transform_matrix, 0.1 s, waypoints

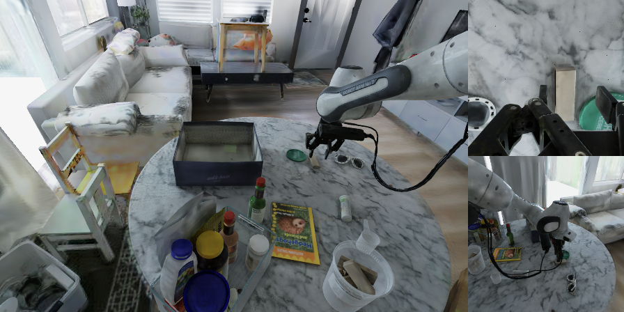R 666 -301 57, 2 0 -100, 72 69 1, 55. Camera 371 443 586, 57 -55 -61, -66 -75 5
matrix: -0.690 0.723 0.015 0.666 0.723 0.690 -0.004 -0.301 -0.013 0.009 -1.000 0.057; gripper: 0.055

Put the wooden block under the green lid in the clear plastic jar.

matrix: -0.704 0.710 0.000 0.665 0.710 0.704 0.007 -0.304 0.005 0.005 -1.000 0.055
